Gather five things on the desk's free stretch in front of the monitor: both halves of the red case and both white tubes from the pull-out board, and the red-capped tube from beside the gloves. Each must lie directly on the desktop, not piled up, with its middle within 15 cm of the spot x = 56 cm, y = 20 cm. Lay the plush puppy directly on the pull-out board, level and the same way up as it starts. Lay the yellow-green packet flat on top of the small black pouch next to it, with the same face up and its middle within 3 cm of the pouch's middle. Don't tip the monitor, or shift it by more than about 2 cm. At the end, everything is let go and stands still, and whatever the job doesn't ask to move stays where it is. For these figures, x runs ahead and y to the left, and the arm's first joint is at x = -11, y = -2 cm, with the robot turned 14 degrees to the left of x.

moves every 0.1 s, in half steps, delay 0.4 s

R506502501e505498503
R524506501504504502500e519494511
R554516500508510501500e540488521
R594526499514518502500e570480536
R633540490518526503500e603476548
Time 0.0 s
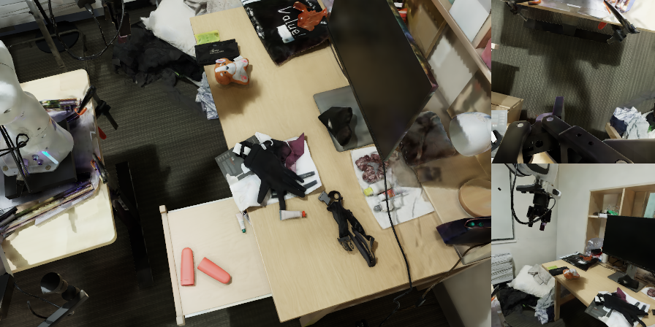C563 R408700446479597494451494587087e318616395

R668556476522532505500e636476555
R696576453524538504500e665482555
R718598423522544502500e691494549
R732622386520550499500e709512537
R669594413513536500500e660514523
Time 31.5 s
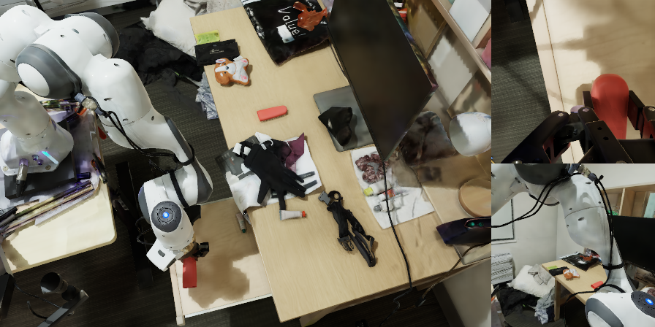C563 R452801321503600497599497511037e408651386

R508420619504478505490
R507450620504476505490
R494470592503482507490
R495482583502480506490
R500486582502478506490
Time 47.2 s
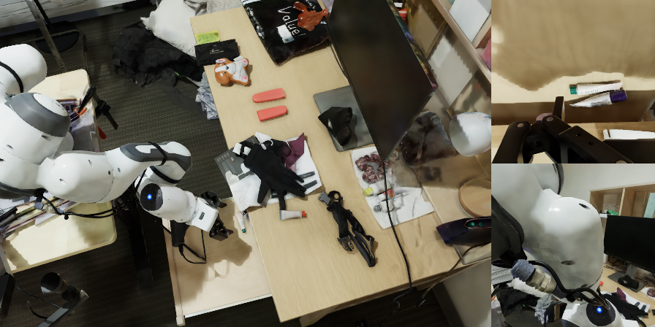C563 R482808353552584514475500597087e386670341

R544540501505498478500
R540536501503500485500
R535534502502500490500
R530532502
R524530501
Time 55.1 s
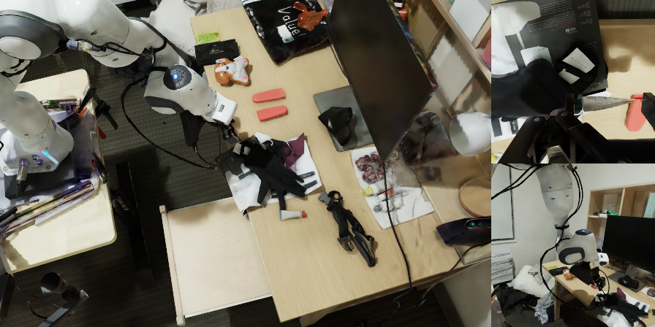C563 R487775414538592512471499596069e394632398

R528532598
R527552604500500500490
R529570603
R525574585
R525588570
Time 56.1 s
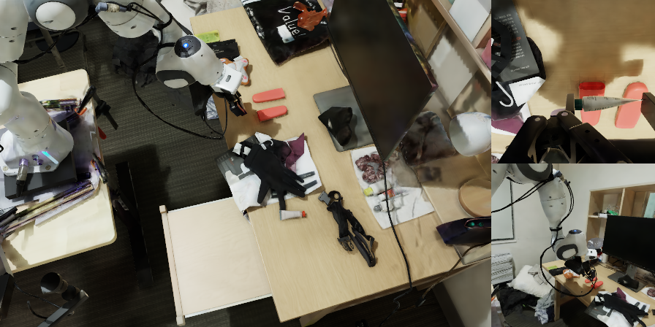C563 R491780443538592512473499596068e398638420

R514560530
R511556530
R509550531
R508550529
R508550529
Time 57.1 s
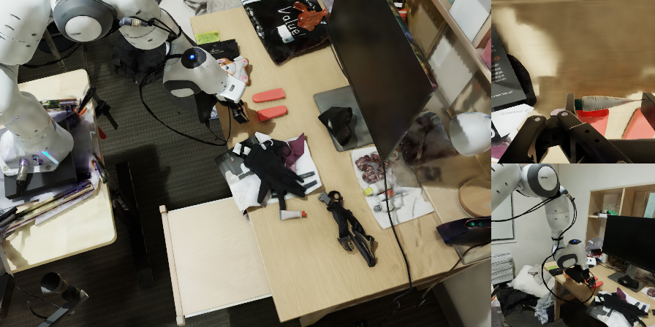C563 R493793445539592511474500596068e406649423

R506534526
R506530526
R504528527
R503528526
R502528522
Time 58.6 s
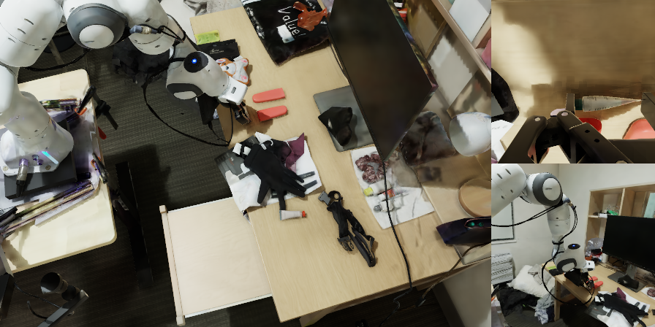C563 R495800449540591512472500596068e409655425

R494496499
R494496499
R494496499
R494496499
R494496499501500502520
R496496501501500502520
R497466500501500502519
R497436500501500502511
R495396491
R492368481
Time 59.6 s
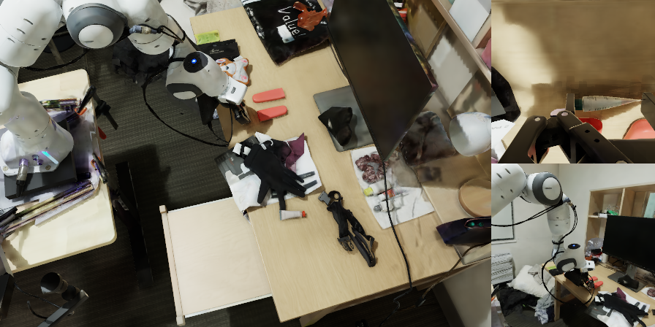C563 R495800448540591512472500596068e409655425

R484384451498500501494
R475412428497500500494
R469444410
R473476432
R478494431500500500500
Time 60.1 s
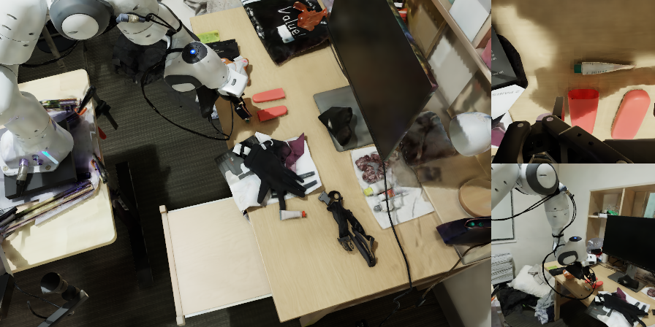C563 R496786447540591513472498596086e404646422

R482502433
R484506423502498496500
R491504435
R493504431501500494500
R494504428499500493500
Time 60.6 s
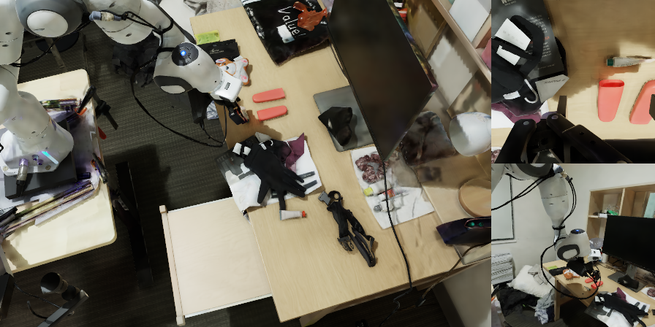C563 R491776433540591512473499596081e397636413

R491504422501498492500
R495504440502498493500
R496506434502500493500
R498508430502500493500
R497510423502500493500
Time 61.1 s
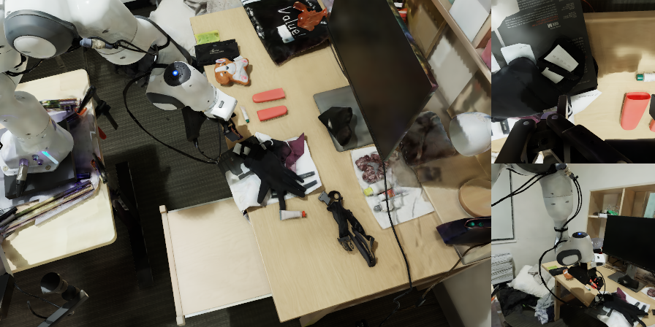C563 R488777419541590512473499596081e397635400

R501510440502500493500
R501514435502500493500
R503514433502500493500
R501516425504500492500
R505514439504502492500
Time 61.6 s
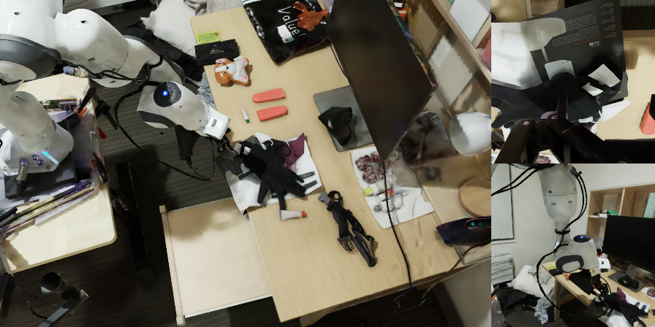C563 R485777405542590513473499596081e395634389

R504516435504502492500
R505516432504500492500
R505516424504500492500
R507516438504500492500
R510526436504502492500
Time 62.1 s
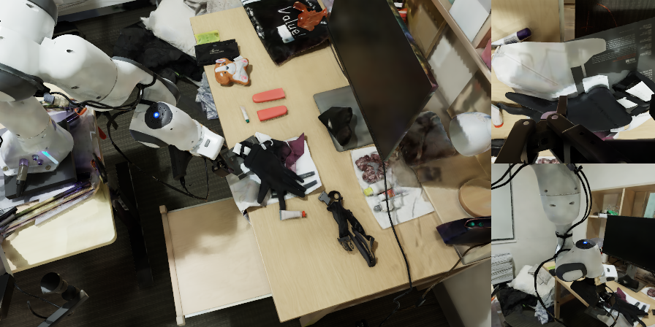C563 R481779389543589512473500596081e391636376

R513536436504502492500
R518544427504502492500
R525538442505502491500
R530552442505500491500
R534566447504500492500
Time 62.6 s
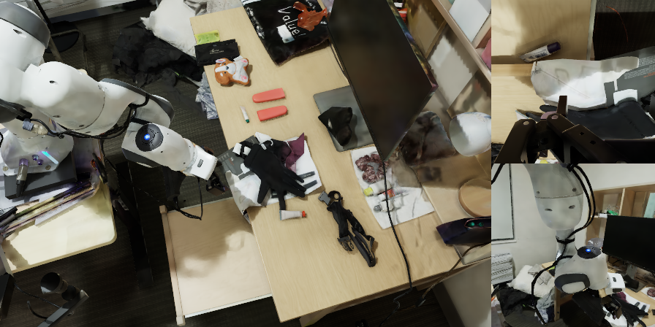C563 R478780377544589512473500596081e387638366

R538580442504500492500
R535570454502502493500
R536574458502502493500
R535572464502502493500
R535568467501502494500
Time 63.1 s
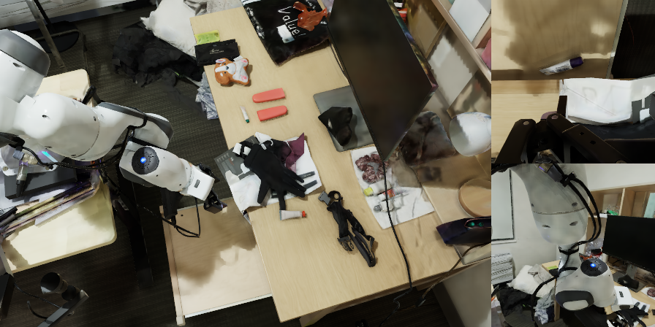C563 R477787365546588513473500596081e385645356

R533566468501502494500
R530558471
R527552476
R524546478
R522542480
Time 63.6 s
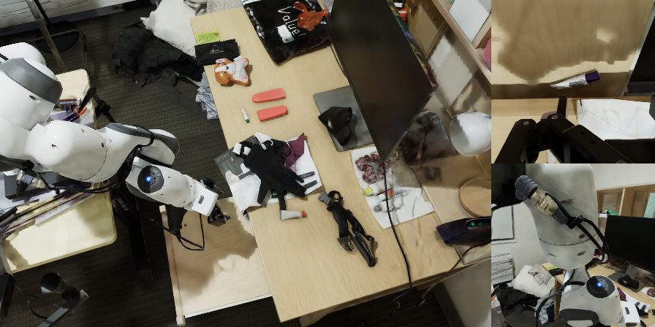C563 R479797359546588514473499596081e387654350

R521540481
R519540479
R518540481
R517538483
R514532486
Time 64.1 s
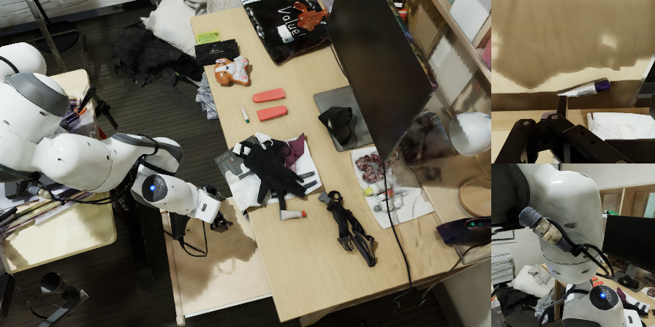C563 R481802357547587515473498596081e389660347

R514528489
R514524489
R512524490
R512522490
R511522491
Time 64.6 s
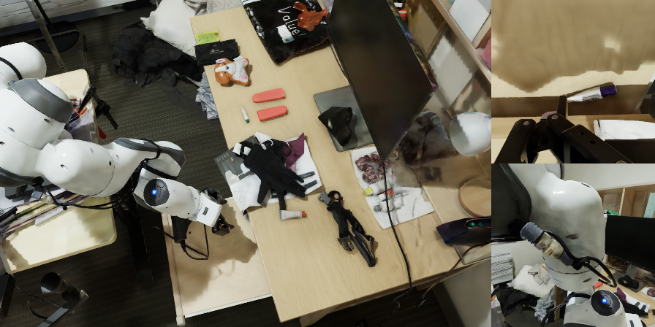C563 R481805355547587515473498596081e389663346

R509516495
R507508499
R506502501
R504496502
R501494502
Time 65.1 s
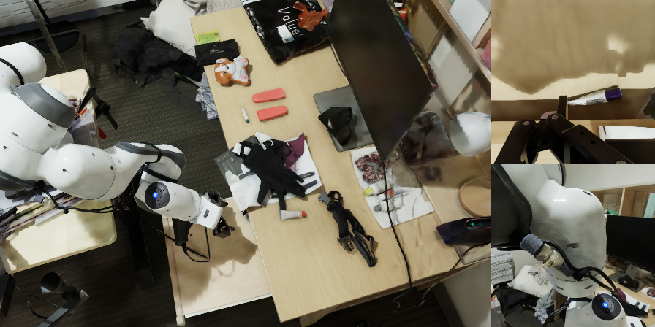C563 R482807354548587515472499596081e390665345

R498494501
R494496499
R494496499
R494496499
R494494499
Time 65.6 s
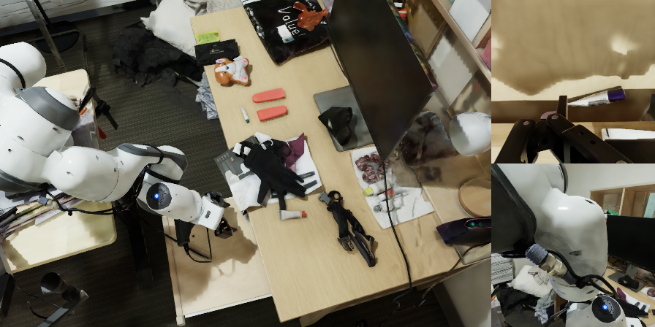C563 R484808354549586514473499596081e391667345

R496494501
R496494501
R496496501
R494498502
R494498502
R496500501
hold
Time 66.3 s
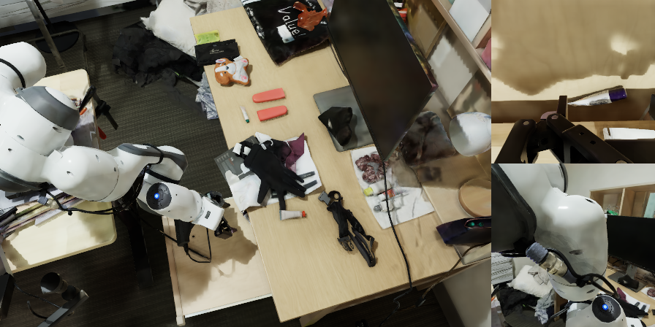C563 R484808354549586514474499596081e391667345

hold
hold
hold
R507506502502502490500
R517510505505504481500
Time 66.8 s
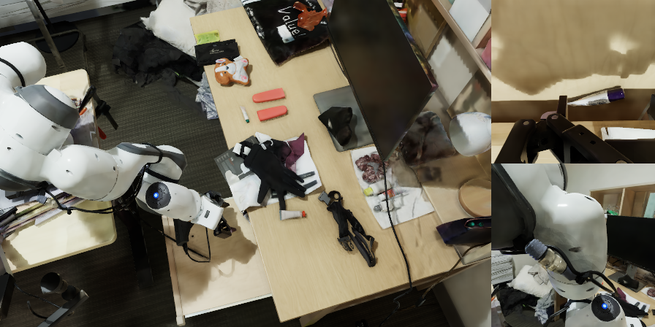C563 R483808354548586514473499596081e390667345

R525518506509508470500
R530528509513510462500
R535532508515512457500
R541532503513512456500
R549530497510512458500
R552528491507512461500
R557528491504510466500
R555526489502508473500
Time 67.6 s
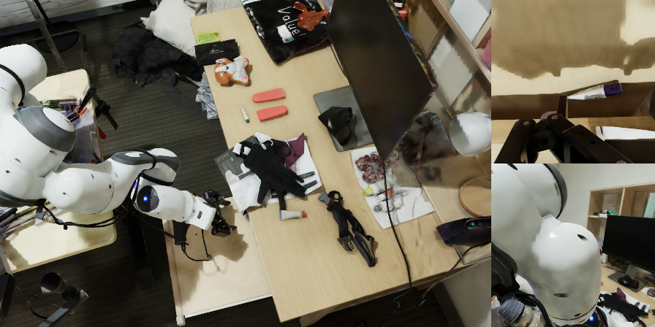C563 R485809356561578516476499597081e387677339

R551522487498508478500
R546518484497506484500e481584495
R540516483497506487500e483568498
R536516481497504490500
R531518481497506493500
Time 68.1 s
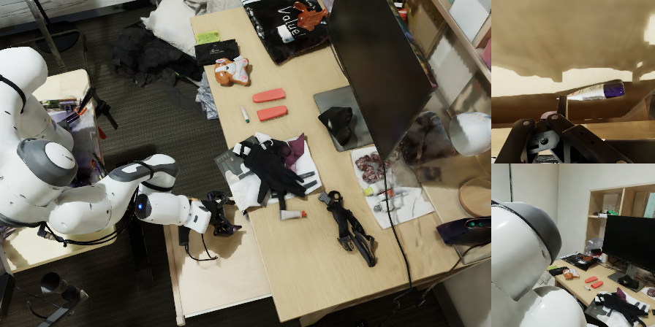C563 R490814359573566517480497598081e381695333

R528520480498504494500
R527520483496504495500
R525518483
R520516484
R517516486
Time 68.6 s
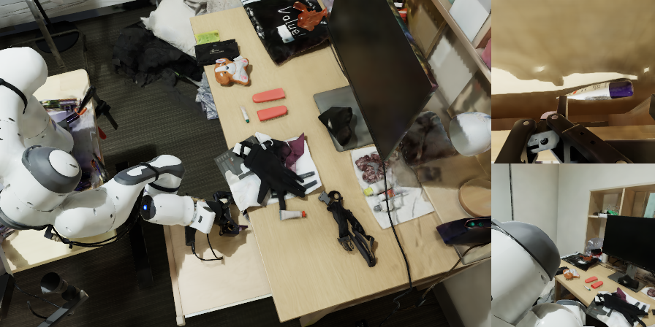C563 R494815359576563517480498598081e381701333

R514514486
R514514486
R511512488
R507510492
R503506495
